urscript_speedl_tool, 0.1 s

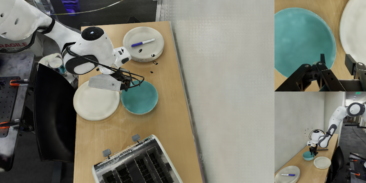R -74 834 442, 21 98 -6, -93 22 28, 44. Camera 926, 0 89 45, 100 0 0

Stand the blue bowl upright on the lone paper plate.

speedl(in_tool([0.002, 0.004, 0.070, 0.00, 0.00, 0.00]), a=5)
rq_move(127)
